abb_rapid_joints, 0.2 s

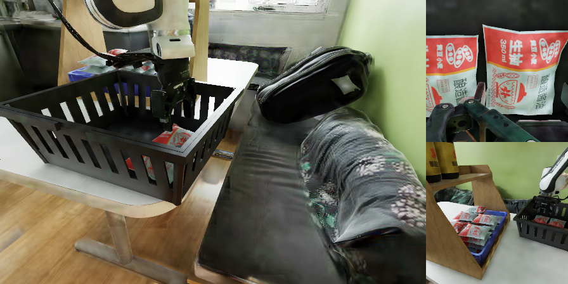R joints 2 30 -14 -118 9 150 57, 583 -140 71, 2 -5 -100, 97 24 1, 87. Camera 248 -528 323, 67 54 -51, 65 -76 4
MoveAbsJ [1.6,30.3,-14.0,-117.8,9.4,150.3,56.9], vmax, fine, tool0;
g_MoveTo 86.9;

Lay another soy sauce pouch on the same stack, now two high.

MoveAbsJ [1.6,31.5,-14.1,-116.6,9.9,150.7,56.5], vmax, fine, tool0;
g_MoveTo 87.1;
